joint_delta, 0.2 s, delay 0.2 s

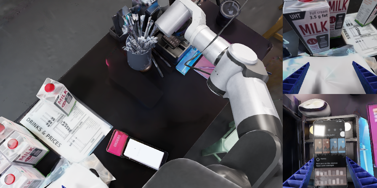R joints -49 -52 25 -44 -39 69 -3, 455 -566 87, 14 -43 -89, -99 -3 -14, 74. L joints 25 11 -6 -133 14 47 94, 343 214 112, 79 -14 -59, -15 -99 3, 103. Camera 156 -31 1038, 22 -23 -95, -73 -69 0

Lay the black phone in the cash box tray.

R484518505546510476498514
